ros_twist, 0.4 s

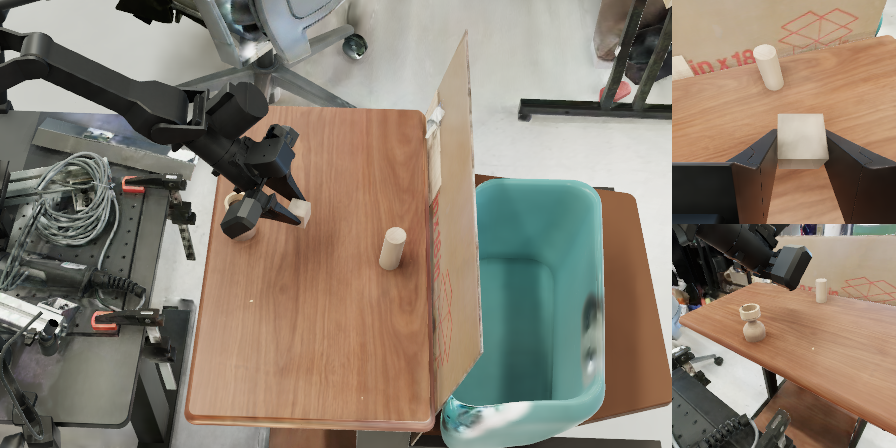R 489 7 106, 74 -18 -65, -24 -97 0, 25. Camera 610 -819 1195, -5 59 -80, 100 8 0

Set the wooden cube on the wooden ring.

twist: {linear: {x: -0.185, y: 0.071, z: 0.007}, angular: {x: -0.01, y: -0.01, z: 0.32}}
gripper: {position: 0.019}
